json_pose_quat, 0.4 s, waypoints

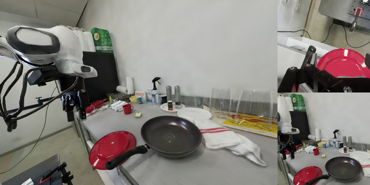R 305 -154 249, -18 -22 -96, -30 94 -16, 84. Camera 271 -539 393, 67 71 -22, 70 -70 -13
{"arm": {"position": [0.305, -0.154, 0.249], "rotation": [0.106, 0.142, -0.979, 0.099], "gripper": 0.084}}

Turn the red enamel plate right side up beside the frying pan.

{"arm": {"position": [0.353, -0.002, 0.197], "rotation": [0.061, 0.143, -0.967, 0.200]}}
